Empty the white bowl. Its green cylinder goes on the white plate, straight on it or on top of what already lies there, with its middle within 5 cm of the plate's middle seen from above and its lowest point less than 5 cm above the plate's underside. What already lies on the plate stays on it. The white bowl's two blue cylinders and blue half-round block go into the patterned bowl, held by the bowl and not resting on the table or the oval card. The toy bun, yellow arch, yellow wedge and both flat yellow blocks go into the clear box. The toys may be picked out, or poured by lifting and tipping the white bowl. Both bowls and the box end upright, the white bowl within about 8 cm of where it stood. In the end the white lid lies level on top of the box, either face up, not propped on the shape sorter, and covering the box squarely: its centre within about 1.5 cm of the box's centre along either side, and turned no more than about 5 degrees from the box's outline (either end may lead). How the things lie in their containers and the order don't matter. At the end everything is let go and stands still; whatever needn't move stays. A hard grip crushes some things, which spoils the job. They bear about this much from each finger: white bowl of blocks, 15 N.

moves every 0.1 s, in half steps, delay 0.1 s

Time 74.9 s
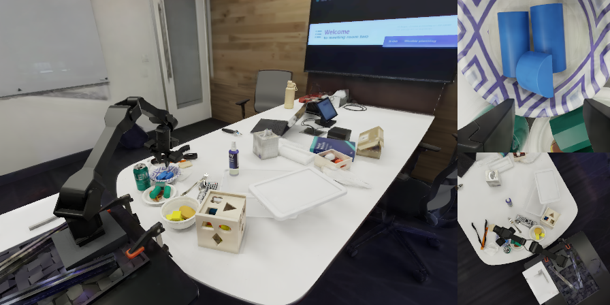C526 R419635484485598510586518453038

R578528373448562470500
R577516360448564464500
R570502362451558460500
R561494378458548460500
R547488406468536467500
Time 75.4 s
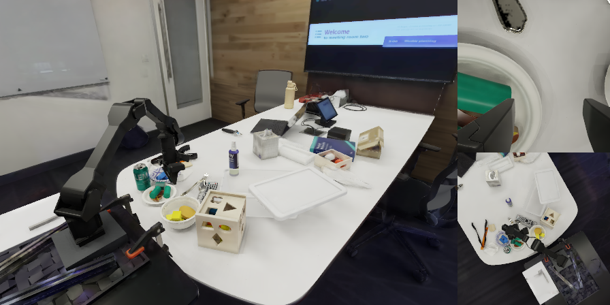C526 R437639453509595470550470419038

R528490440479522479500
R511496476492508491500
R502500494
R500500500
hold
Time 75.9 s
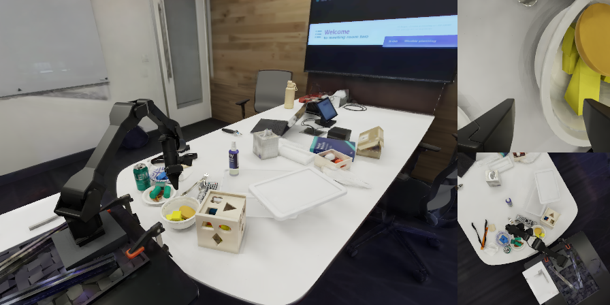C526 R442638443516589457534454418038

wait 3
R501510496500500500491
R503518490500500500492
R503524489
R503524489
R503524489
